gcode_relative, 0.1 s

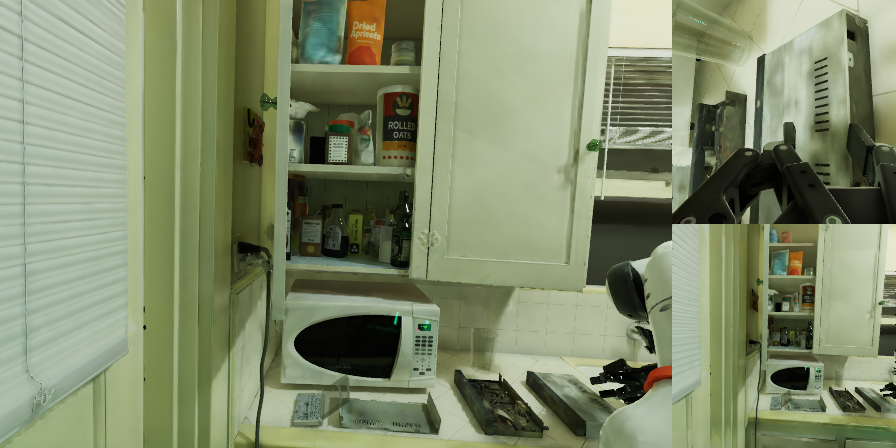R 422 -559 68, 77 37 -52, -26 -55 -79, 44. Camera -94 486 553, 92 -39 -6, -39 -92 4

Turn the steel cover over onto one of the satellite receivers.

G91 G1 X-0.4 Y1.0 Z5.0 A-0.5 B-0.1 C0.3 S43.9
